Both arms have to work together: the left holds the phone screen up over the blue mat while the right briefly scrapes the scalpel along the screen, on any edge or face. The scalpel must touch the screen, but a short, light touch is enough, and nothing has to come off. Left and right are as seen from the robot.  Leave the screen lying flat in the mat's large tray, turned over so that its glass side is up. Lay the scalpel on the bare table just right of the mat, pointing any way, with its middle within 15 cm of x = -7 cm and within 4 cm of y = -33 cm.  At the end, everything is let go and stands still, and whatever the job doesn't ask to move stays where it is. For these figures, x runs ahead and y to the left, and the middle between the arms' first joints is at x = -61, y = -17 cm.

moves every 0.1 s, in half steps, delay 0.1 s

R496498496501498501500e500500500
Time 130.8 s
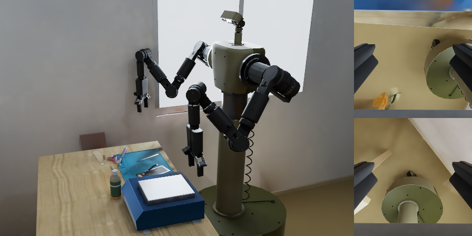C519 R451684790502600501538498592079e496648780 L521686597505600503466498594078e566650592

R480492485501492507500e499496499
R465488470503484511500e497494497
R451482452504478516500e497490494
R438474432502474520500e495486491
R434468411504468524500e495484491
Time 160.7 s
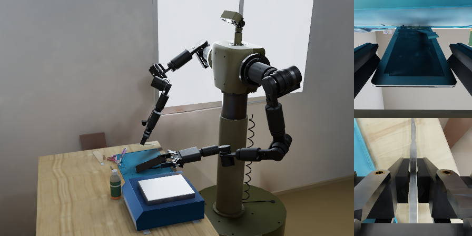C519 R454707721458591502504500600008e484635789 L478704656403512480520500402074e618680633

R500506500 L499508499
R500506500 L500508500e498500507
R500504500 L500508500499500501500e500500508
R500504500 L500506500
R499504499 L500506500
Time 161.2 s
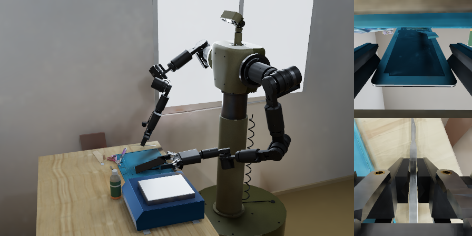C519 R455708721458591501504500600008e484636789 L478705656402510480520500402074e617680633

R500506500 L500506500
R500506500 L500506500
R500504500 L501506501
R499504499 L503506500
R500504500 L503506500
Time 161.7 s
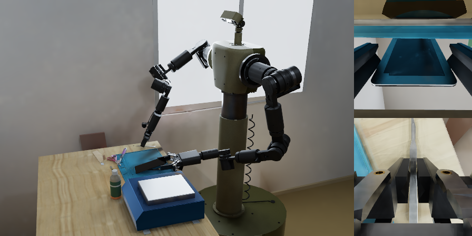C519 R454710721458591502504500600008e485636789 L478706656402509480520500402074e616680633

R500504500 L500506500
L500506500
L501506501
R500502500 L503506500
L503506500
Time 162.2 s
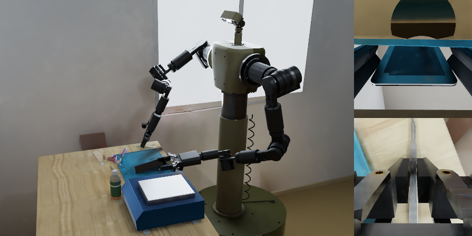C519 R454710721458591502504500600008e485636789 L478707656402509480520500402074e616680633

R499502499 L501506501
L500504500
hold
hold
hold
R500500500500500500516 L501502501500500500514
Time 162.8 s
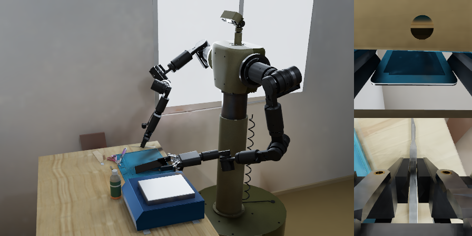C519 R454710721458591502504500600008e485637789 L478707656402509480520500402074e616680633

R500500500500500500516 L500502500500500500505
R500502500500500500513
hold
hold
hold
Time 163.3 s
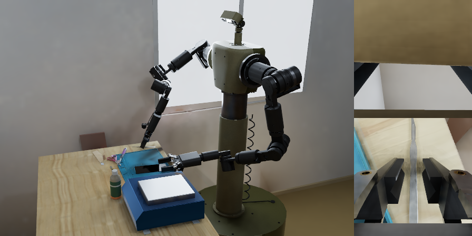C519 R454710721458591501504500600022e485636789 L478708656403510480520500402076e616680633

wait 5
R503490503 L504492501
R503480503 L510484502
R503476503 L513480502
R504472504 L514478503
R504474504 L513478504
R501476504 L513480504
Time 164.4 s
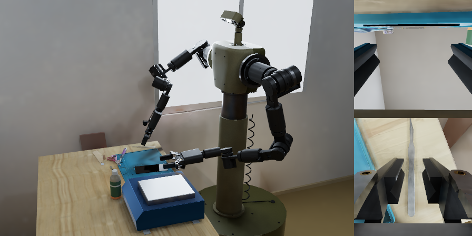C519 R456705722458591501504500600022e484635790 L481703656403510480520500402076e620679633

R503474503 L514478503
R503476503 L513480502
R503476503 L511482503
R501478504 L510482502
R500488503 L506492500
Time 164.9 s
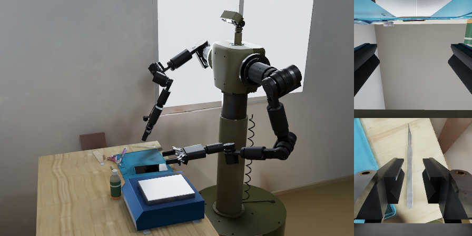C519 R457699723458591501504500600022e482633790 L484698657403510480520500402076e624679634

R500496500 Le507498510
Le505498509
hold
hold
hold
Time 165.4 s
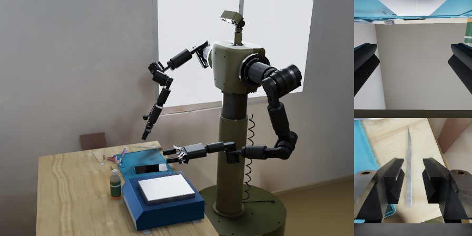C519 R457699723458591502504500600022e482632790 L484698657403510480520499402076e626679635

hold
hold
hold
hold
hold
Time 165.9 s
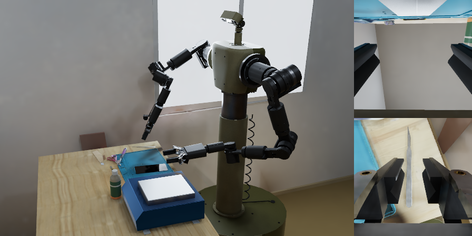C519 R457699723458591502504500600022e482632790 L484698657403510480520499402076e626679635

hold
hold
hold
hold
hold
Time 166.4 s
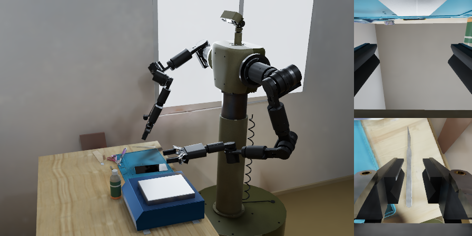C519 R457699723458591502504500600022e482632790 L484698657403510480520499402076e626679635

done
